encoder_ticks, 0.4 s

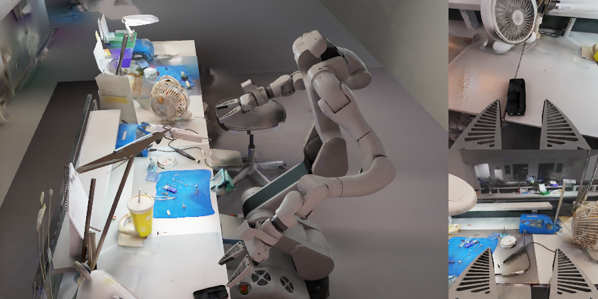R joints -144 4 8 -166 5 -25 8, 350 -247 200, 92 3 -39, 2 -100 -3, 119. L joints 111 42 -51 -115 -52 59 -9, 409 601 90, 68 10 -73, 17 -99 2, 83. Camera 516 1569 1246, -8 -82 -56, -99 10 0
412,2098,2134,158,2100,1760,2135,119,3310,2526,1467,745,1453,2721,1944,83

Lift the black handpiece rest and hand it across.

412,2098,2134,158,2100,1760,2135,119,3304,2551,1477,778,1465,2712,1929,84
